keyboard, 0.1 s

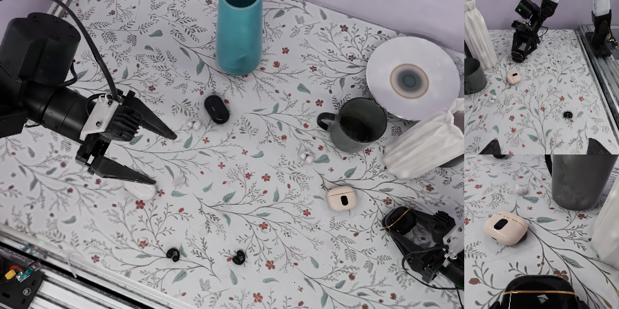R 324 718 67, -58 43 69, 77 0 64, 54. L -100 499 139, 85 38 -35, -38 0 -92, 65. Camera 757, 0 96 27, 100 0 0

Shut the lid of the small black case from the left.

R> x4
